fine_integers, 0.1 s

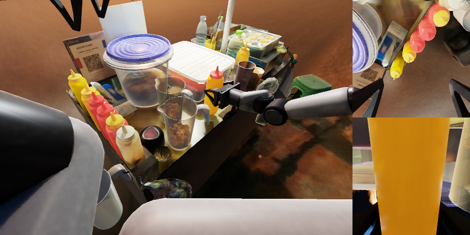R 581 -73 133, 76 62 -19, -63 78 0, 55. L 442 245 410, 4 17 -98, -98 20 0, 88. Base. Camera 65 60 498, 70 1 -71, 1 -100 0
58110,-7341,13287,-5990,16880,4903,5548,44213,24533,41038,-19014,23204,1607,8827,0,0,0

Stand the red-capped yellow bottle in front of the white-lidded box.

58105,-7458,11772,-5834,16981,4821,1508,44218,24530,41046,-18987,23203,1599,9000,-2,-4,3
